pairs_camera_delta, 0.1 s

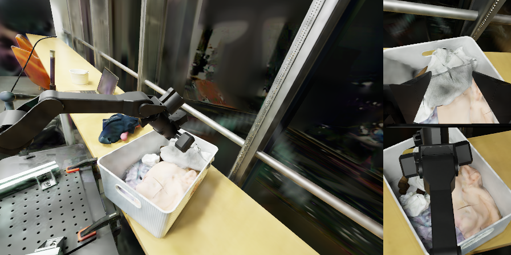R -43 57 613, 41 50 77, 67 41 -62, 84. Camera 545, 22 -85 -48

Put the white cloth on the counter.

position x=+6 y=+21 z=+17 rotation rx=-1.0 ry=-1.4 rz=-1.8 grip=-1
